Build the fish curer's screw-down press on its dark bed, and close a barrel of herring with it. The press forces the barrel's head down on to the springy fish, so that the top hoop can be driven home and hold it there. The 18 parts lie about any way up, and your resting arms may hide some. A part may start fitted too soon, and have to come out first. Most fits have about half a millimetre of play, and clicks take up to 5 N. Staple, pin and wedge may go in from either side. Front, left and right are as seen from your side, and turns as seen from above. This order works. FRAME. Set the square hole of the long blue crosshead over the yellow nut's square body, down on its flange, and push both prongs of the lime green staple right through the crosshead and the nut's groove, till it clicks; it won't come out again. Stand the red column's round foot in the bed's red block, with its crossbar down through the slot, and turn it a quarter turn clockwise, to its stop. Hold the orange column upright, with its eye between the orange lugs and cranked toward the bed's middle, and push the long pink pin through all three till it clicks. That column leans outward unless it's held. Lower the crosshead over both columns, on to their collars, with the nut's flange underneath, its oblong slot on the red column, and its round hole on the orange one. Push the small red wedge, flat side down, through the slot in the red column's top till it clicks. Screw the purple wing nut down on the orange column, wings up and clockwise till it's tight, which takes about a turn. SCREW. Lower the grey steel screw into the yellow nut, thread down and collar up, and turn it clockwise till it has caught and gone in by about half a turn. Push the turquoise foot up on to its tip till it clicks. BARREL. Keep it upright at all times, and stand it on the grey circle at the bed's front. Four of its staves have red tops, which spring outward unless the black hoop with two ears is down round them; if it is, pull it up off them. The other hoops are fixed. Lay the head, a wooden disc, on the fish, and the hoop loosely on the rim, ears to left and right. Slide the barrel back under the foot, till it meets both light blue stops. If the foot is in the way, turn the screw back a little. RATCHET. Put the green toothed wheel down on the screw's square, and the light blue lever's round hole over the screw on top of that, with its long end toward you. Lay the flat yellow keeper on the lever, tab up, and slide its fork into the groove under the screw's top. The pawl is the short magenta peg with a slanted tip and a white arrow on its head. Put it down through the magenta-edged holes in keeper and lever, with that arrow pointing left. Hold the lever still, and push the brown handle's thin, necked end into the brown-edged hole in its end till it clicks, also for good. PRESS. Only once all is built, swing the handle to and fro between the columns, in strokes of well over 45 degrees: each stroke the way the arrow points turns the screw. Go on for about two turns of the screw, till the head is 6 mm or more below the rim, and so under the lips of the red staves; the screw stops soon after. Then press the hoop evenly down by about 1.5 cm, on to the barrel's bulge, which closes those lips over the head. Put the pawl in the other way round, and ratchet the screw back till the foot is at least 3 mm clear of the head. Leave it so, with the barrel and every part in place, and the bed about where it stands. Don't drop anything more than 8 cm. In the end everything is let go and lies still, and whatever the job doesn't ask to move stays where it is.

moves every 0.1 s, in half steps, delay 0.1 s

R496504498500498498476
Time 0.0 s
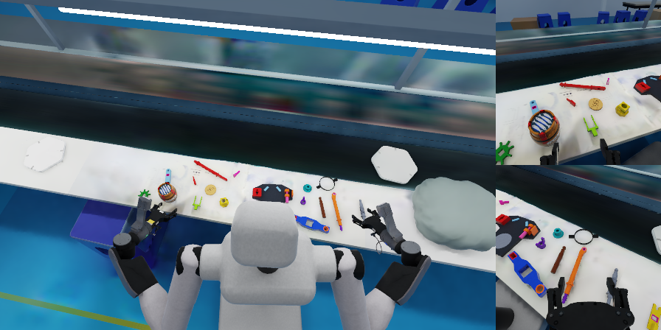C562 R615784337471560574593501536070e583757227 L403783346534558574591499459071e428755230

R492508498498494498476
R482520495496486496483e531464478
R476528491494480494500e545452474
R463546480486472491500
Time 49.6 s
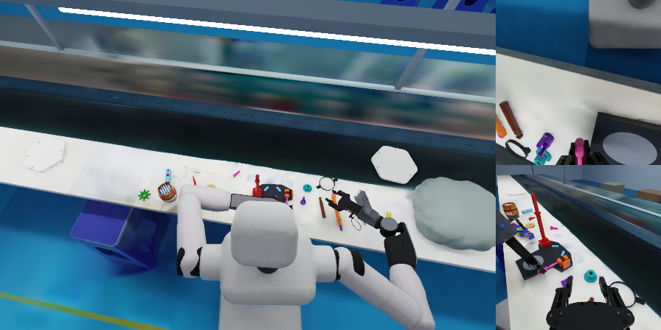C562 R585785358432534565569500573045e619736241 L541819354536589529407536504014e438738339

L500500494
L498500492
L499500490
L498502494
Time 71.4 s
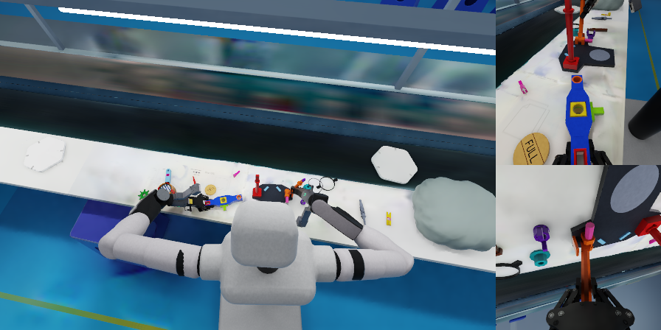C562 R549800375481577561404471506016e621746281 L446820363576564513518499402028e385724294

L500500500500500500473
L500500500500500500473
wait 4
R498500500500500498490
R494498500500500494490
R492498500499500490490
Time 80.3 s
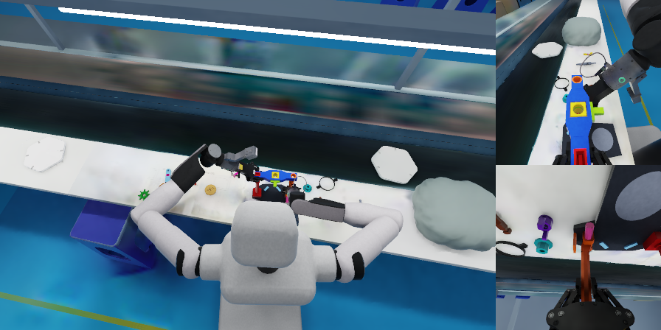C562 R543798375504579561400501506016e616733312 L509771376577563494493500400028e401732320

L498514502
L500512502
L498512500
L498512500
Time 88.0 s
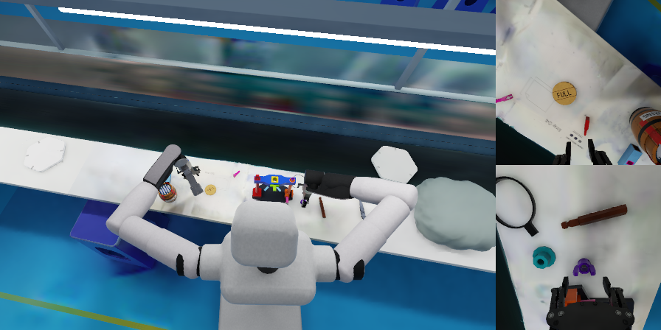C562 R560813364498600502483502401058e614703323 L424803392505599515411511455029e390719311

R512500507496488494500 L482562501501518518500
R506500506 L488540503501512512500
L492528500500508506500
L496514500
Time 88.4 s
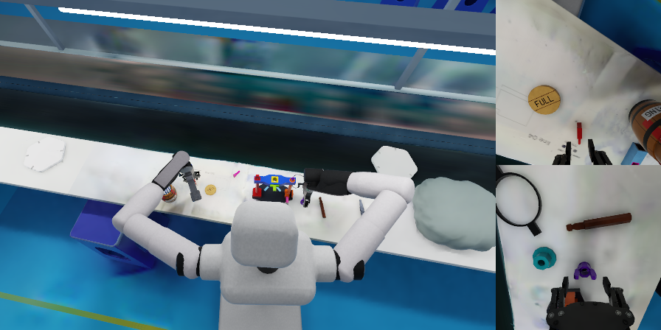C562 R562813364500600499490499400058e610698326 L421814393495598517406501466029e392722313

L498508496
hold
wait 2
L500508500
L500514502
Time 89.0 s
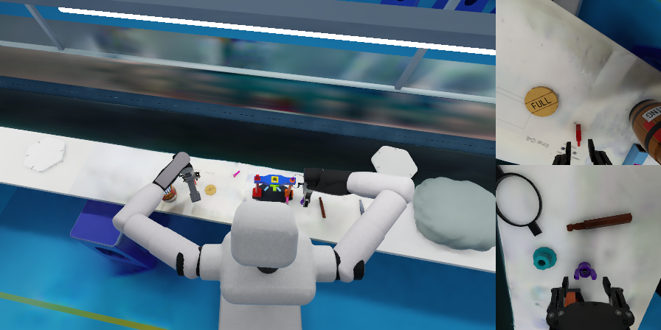C562 R562813364501600499490499400058e610698326 L420815393495598517406501467029e393723314

L500526504
L498536506
L498538506
L498534504
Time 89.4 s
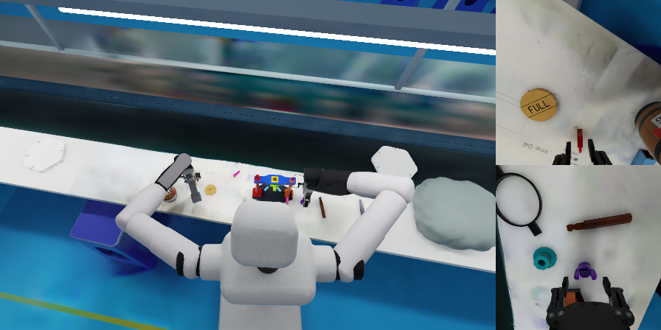C562 R562813364501600499490499400058e610698326 L420821394495598517406501467029e394725315

L498526504
L498520502
L498510502
L498504500
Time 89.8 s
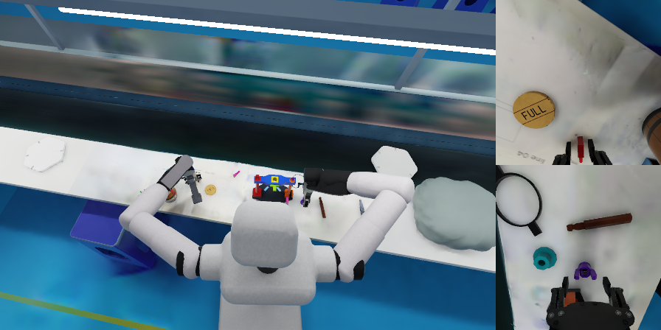C562 R562813364501600499490499400058e610698326 L420824394495599517406501467029e396726316

L498502500500498502471
L498502500500498502471
L500502500500500500483
L502500500500500500491
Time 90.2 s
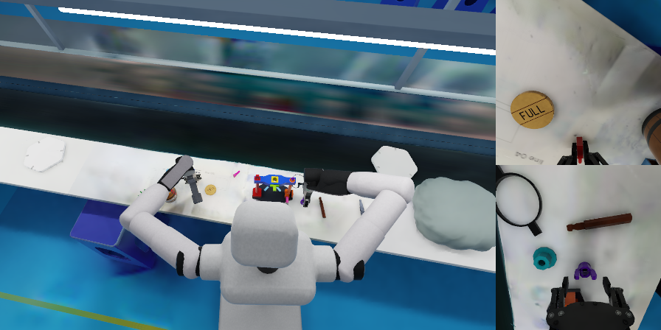C562 R562813364501600499490499400058e610698326 L420825394494598517406500466010e396726316

L500500498500500500491
L500500498500500500491
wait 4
L500492500
L500484500
L500462502
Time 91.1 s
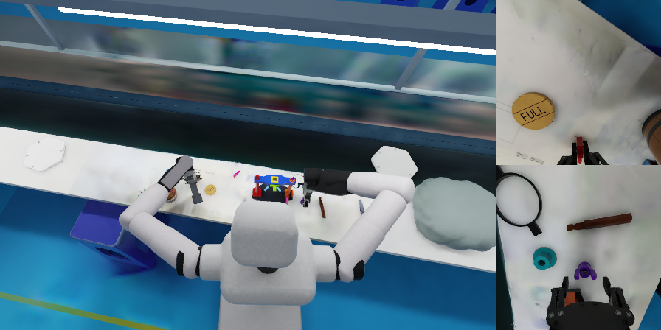C562 R562813364501600499490499400058e610698326 L420824394495599516406501466010e395726316

L502444502
L525438481502504500491
L546442458502508500491
L569448432500512500491
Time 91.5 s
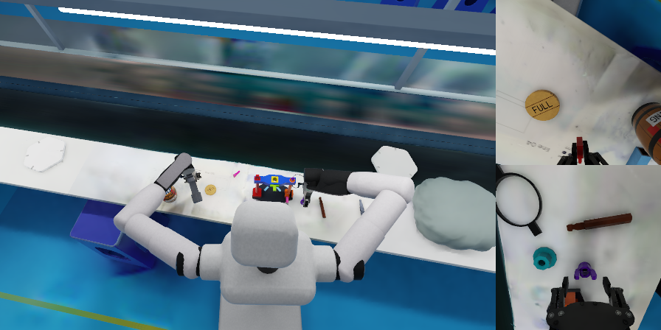C562 R562813364501600499490499400058e610698326 L423815390495599516405500467010e392723313

L576450422500512500491
L584452418502514498491
L584452420502514500491
L590450425500514500491
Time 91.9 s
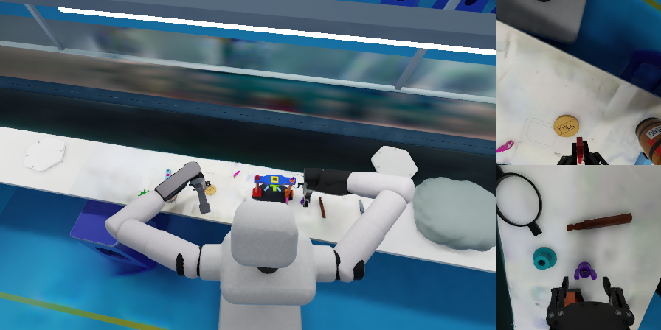C562 R562813364501600499490499400058e610698326 L438806375496599516403500475010e388719307

L597448433500516498491
L601444445502518498491
L606442451502518500491
L610440464502518500491
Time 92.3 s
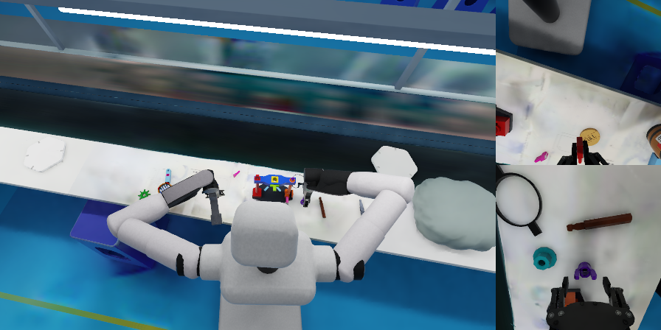C562 R562813364501600499490499400058e610698326 L457796361498599516401500484010e390717310

L607436477504518502491
L608434494506518502491
L610436504504520502491
L611438520504520502491
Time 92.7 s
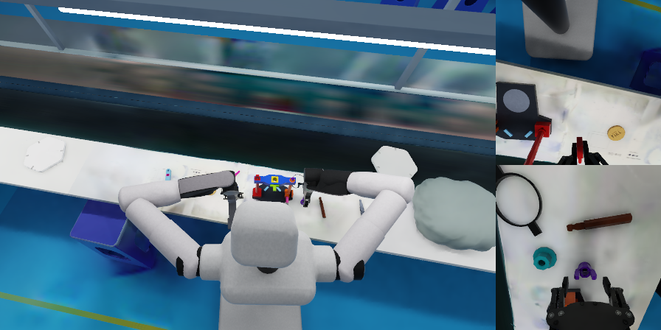C562 R562813364501600499490499400058e610698326 L482783355501599515400501497010e403704328

L610438530506518502491
L592454537504512502491e589442550
L574472542504510500491e574454534
L538492536504506500491
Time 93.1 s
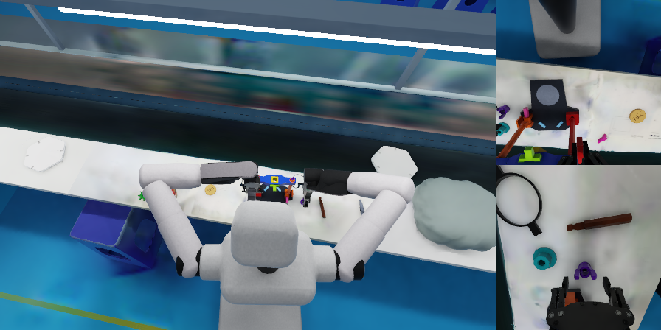C562 R562813364501600499490499400058e610698326 L501775361502599517400501507010e418695339

L511504523
L501506512e510482501
L500502506e508480500
L498496506
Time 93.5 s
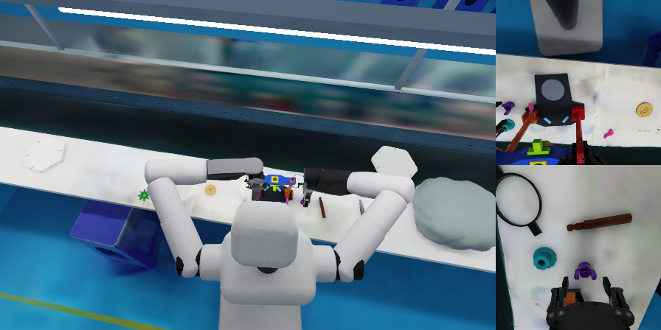C562 R562813364501600499490499400058e610698326 L502776363502598517400501508010e422692341

L500498504
hold
L502498504
L500498504
hold
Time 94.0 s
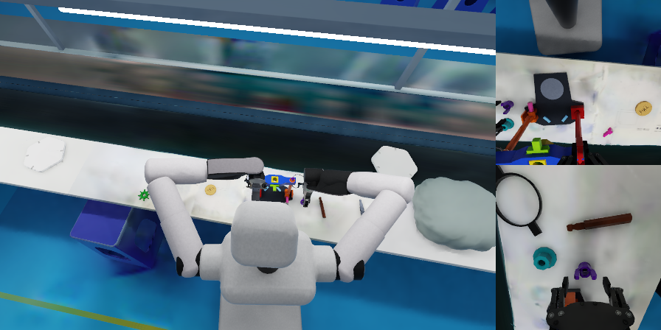C562 R562813364501600499490499400058e610698326 L502776364502598518400501508010e423690341

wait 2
L500500504
L500500506
L500500508e514468497
L500500506498500502491e518456497
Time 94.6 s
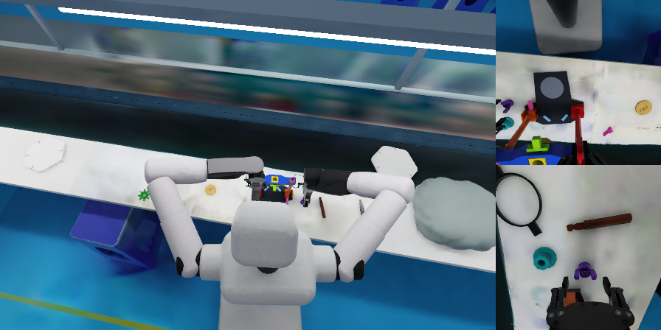C562 R562813364501600499490499400058e610698326 L503776364503598517400501508010e423690341

L495498512
L499498512
L500500508e514468495
L500500508e518458493
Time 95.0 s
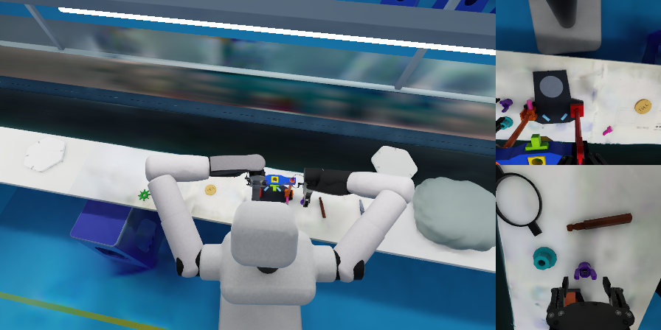C562 R562813364501600499490499400058e610698326 L503776365502599516400501508010e426684340

L495498514
L497500512
L500500508
L500502508e516474495
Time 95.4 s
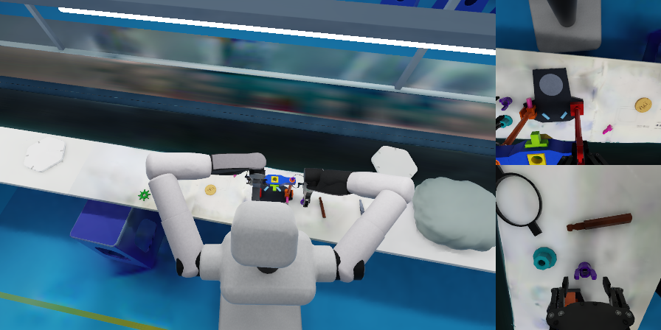C562 R562813364501600499490499400058e610698326 L502775368501599517400500508010e428679340

L501502510e520468495
L497498514
L499498512498500500491
L500500506
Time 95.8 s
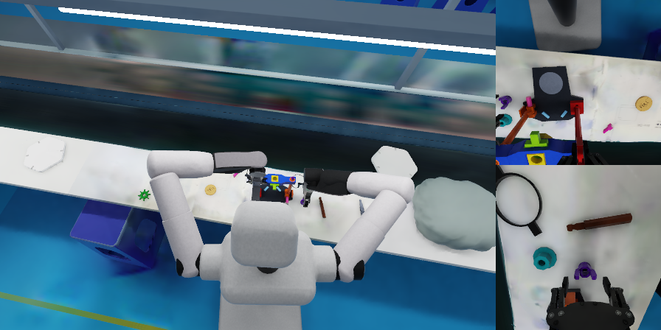C562 R562813364501600499490499400058e610698326 L503776369501599516400500508010e430676339

L501502510e512486497
L501502510e514482497
L499500512
L501498512
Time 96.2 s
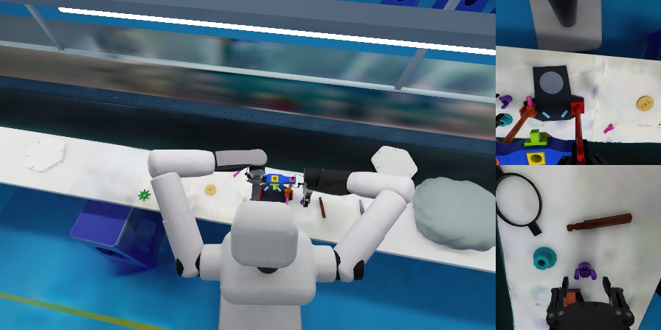C562 R562813364501600499490499400058e610698326 L503776370502599515400501508010e432674339

L500498508
L500500508
L500502508
L501502510
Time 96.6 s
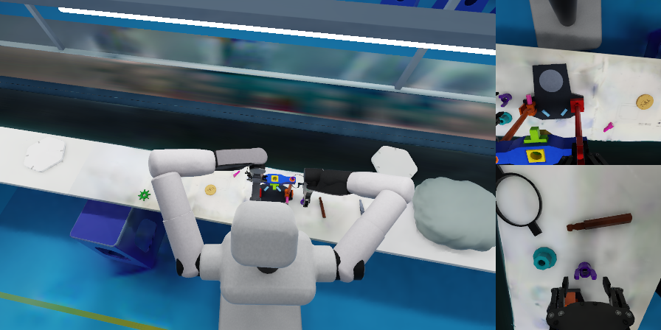C562 R562813364501600499490499400058e610698326 L503776371502599515400500508010e432674339

L501502510498500500491e512492499
L501502512e514490499
L499500512
L499500510
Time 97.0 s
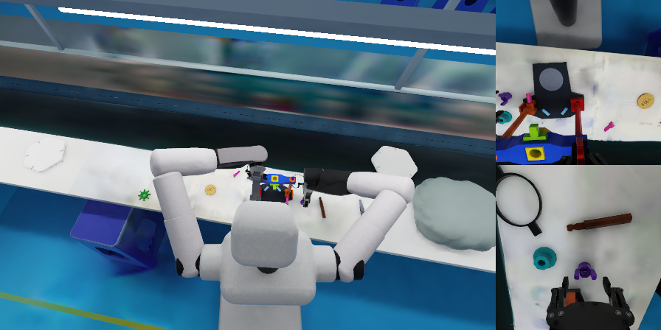C562 R562813364501600499490499400058e610698326 L503776373502599514400501508010e434673339

L500500508
L501502510
L501502510
L500500500
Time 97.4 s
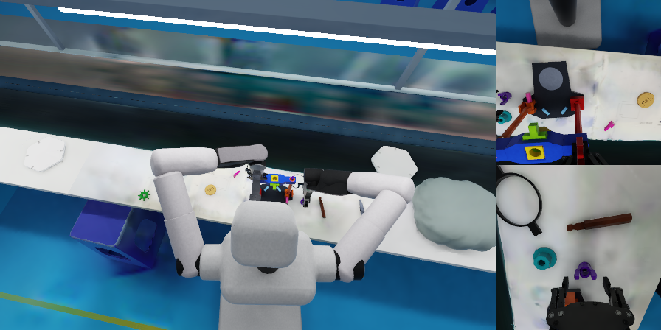C562 R562813364501600499490499400058e610698326 L503776374502599514400501509010e434673339

L500500500500500500491
hold
hold
hold
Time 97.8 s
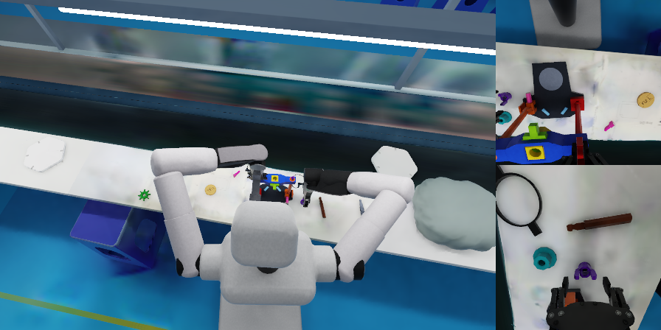C562 R562813364501600499490499400058e610698326 L503776374502599514400501509010e434673339

hold
L498500500
L498498496
L498498496500500500519
L498500498500500500519
L500500498500500500516
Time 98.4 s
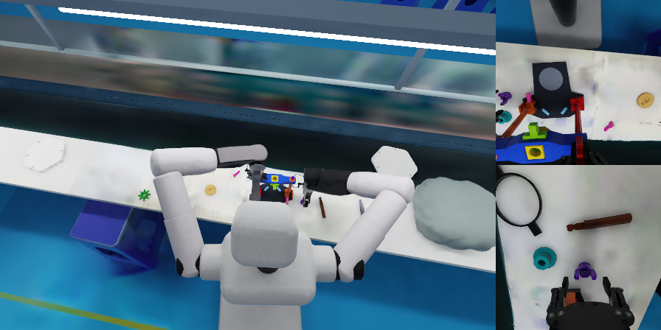C562 R562813364501600499490499400058e610698326 L503776374502599514400501509024e434673339

hold
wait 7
R500506500
R500512500
R498528498
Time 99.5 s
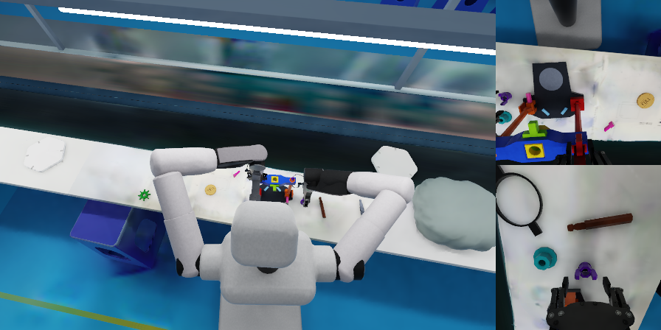C562 R562814365501600499490500400058e610699327 L503776373502599514400501509027e434673339

R498538496
R498540494500500502500
R498536496
R500528496
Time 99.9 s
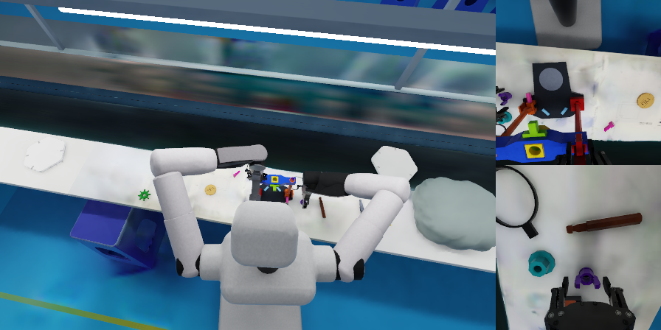C562 R562820365500600500490500400058e609702328 L503776373502599514400501509027e434673339

R500520496
R500512498
R498506498e492498506
R498502500500502500460e494496504
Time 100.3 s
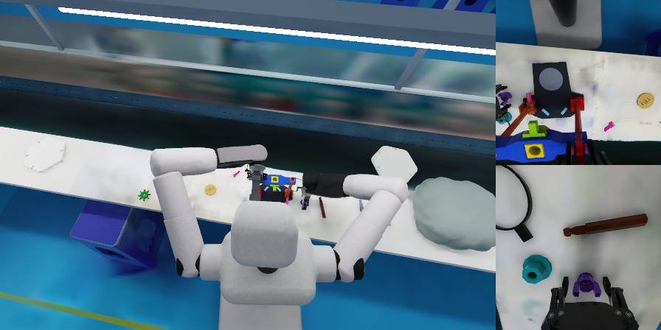C562 R562824364500600500490500400058e608704328 L503776373502599514400501509027e434673339

R502500502500500498460
R502500502500500500460
R500500500500500500460
R500500500500500500460
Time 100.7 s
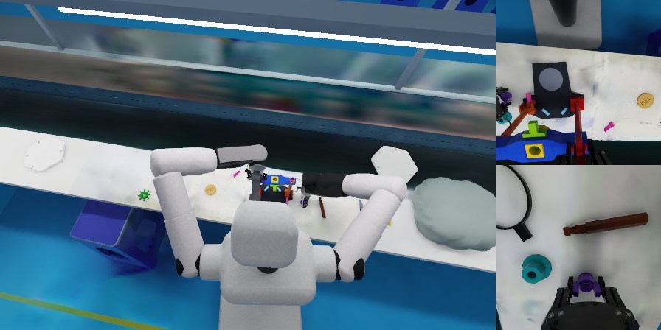C562 R562824364500600500490500400041e608703329 L503776373502599514400501509027e434673339

R500500500500500500460
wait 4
R500492500 L498492498
R500482500 L498486498
R500460498 L500462496503502490500
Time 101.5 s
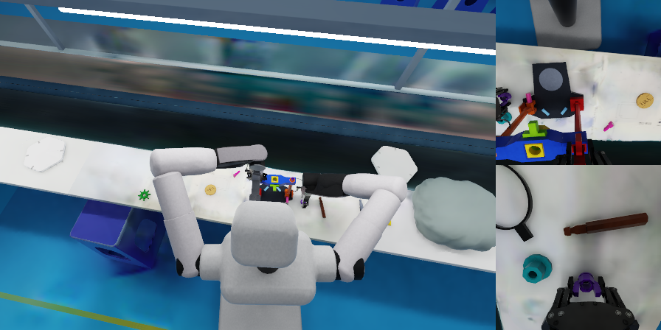C562 R561822364500600500490500400041e608702328 L503775373502599514400501508027e431672337

R500444498500502500490 L502442492507504480500
R493420488502512500490 L463448490504494470500
R487406477502520500490 L425466488498484466500
R476390467502528502490 L391490488490476466500e345560416
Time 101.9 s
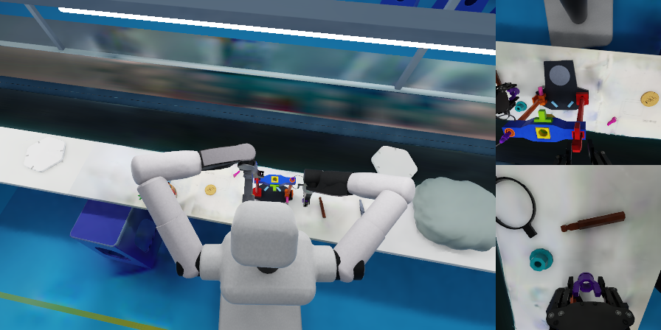C562 R561811362501600499484499401041e611697325 L499766372517597517402516507027e419672331

R474382461502534502490 L383500488488472469500e357580403
R472376463502536502490 L381508488484470471500
R470376467502538502490e492400468 L381508488482470471500
R475378487506544498490e471374473 L391506492485474473500
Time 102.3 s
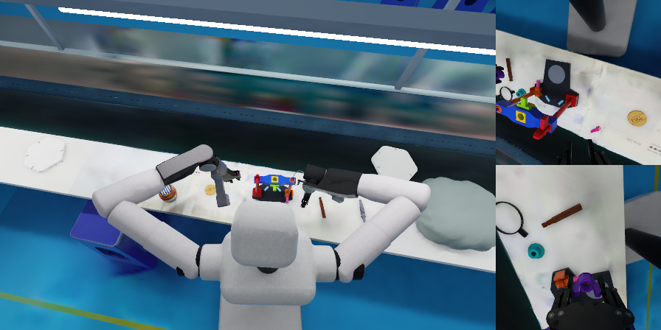C562 R556789353499600497460497408041e616689318 L476766369534593513407536487027e393685312

R476378497506550496490e458370470 L400504495487474477500e447570411
R475386513504558496490e443372473 L422504496489480483500e466556432
R473392529504562496490e429376476 L436506497489484485500
R475414559506564496490e415394490 L458504498493490490500
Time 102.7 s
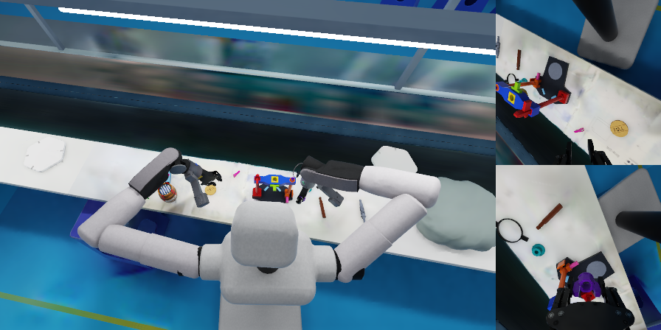C562 R550772351498600497435497424041e609671315 L458766368546588511417547471027e383696296

R476434581506562496490e412420504 L470504502496492494500
R481466597506554494490 L488502499
R481492599504550496490 L492502500
R488518575502536496490e462522548
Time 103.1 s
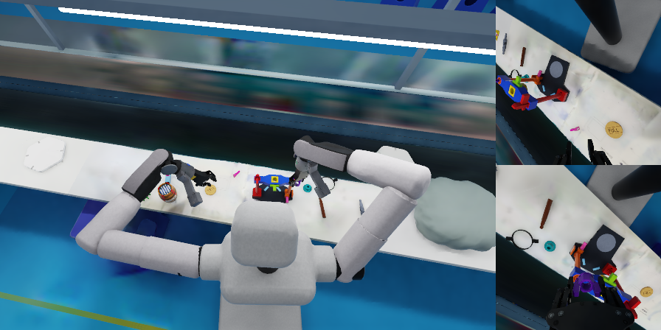C562 R544761366498600499409498458041e594658317 L454766368549587510420549466027e382698292

R494536548500522498490e500548548
R489540515496510504490
R494530504
R498516500e517526511
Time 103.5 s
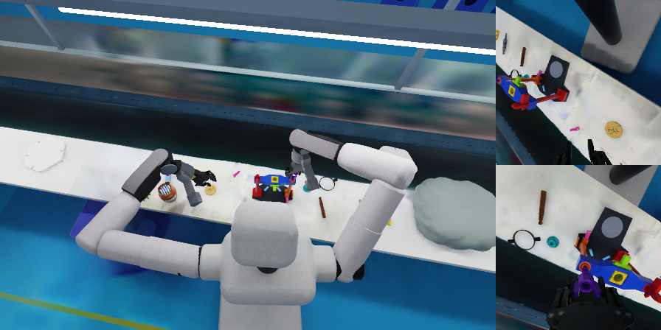C562 R543767375500600500404500471041e590662324 L453766368549587510420549466027e382698292

R498506498e518520507
R496502498
hold
hold
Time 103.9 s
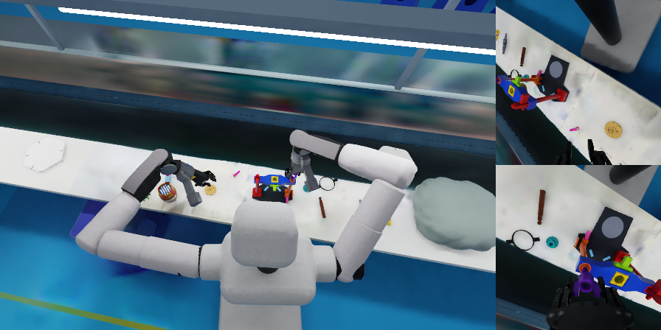C562 R543767375500600500404500471041e592665325 L453767368549587510420549466027e382698292

hold
R500504498
R500508500
R500510500
R498506500e526534509
R498506500e532540508
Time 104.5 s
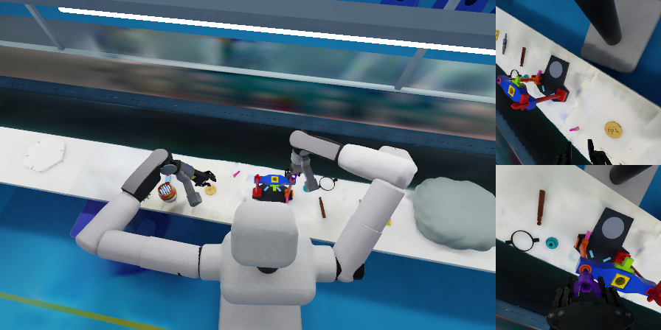C562 R543769375500600500404500471041e592666326 L453767368549587510420549466027e382698292

R494510496
R496510496
R500508500
R500510498e514524505
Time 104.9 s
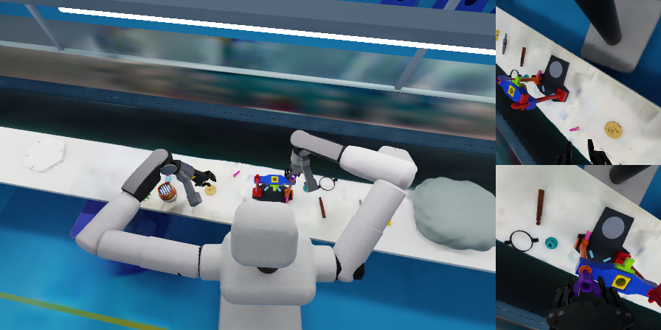C562 R543770375499600500404499471041e596671327 L453767368549587510420549466027e382698292

R498510498e518528505
R496512496
R496508496
R498506498
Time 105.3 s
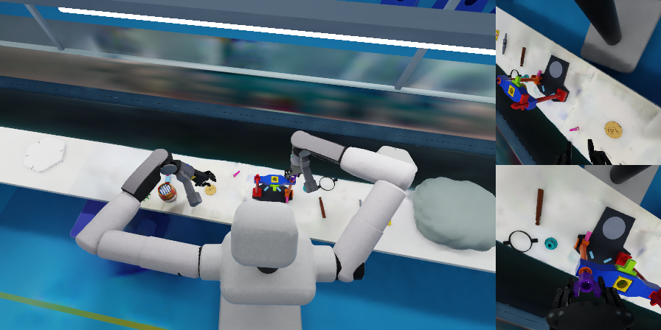C562 R543772375499600500404499471041e598675328 L453767368549587510420549466027e382698292

R498508498
R500510498
R500508498e510518503
R498508498e510518503
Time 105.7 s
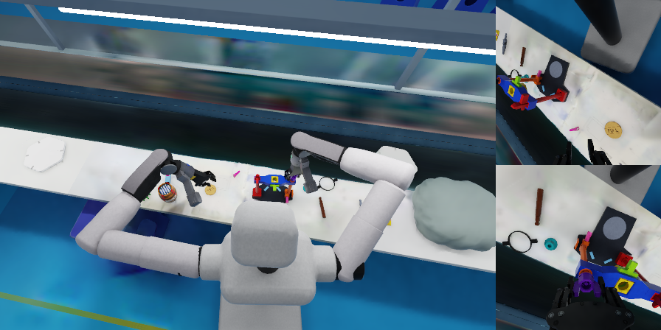C562 R543773375500600500404500471041e598676328 L453767368549587510420549466027e382698292

R496510496
R498508498
R500504498
hold
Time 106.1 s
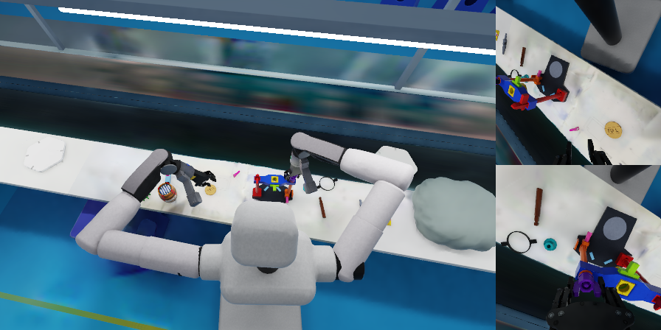C562 R543774375499600500404499471041e599678329 L453767368549587510420549466027e382698292

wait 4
R500500500
hold
hold
hold
R500500500500518500490
R500502500500536500490
R504502500500558496490
R504504498500576496490
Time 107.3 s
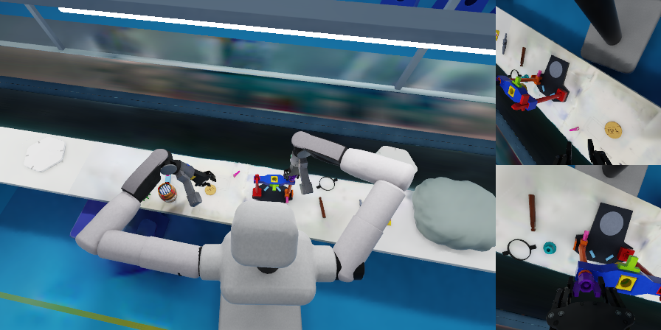C562 R542774375498600500400498490041e599677328 L453767368549587510420549466027e382698292

R506504496500584496490e508504498
R506504496500586498490e514514497
R500504494498586500490
R502504494498586500490
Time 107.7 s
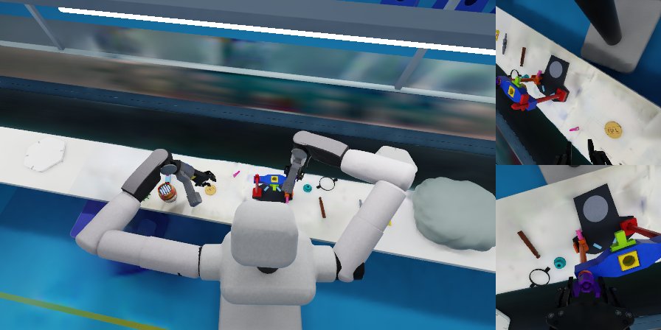C562 R543774375500600501414500550041e599676328 L453767368549587510420549466027e382698292

R502504496500586500490
R502504496500586500490
R502504496498586498490
R500504496498586500490
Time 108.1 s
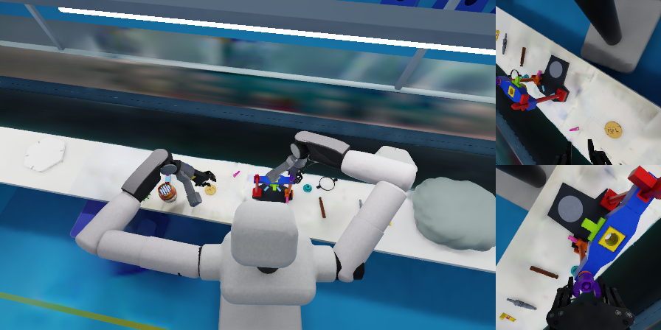C562 R543774375500600500469500595041e600678328 L453767368549587510420549466027e382698292

R500504498500572500490e516534505
R500504496500560500490e518536505
R496504494498546502490
R498502496498534500490
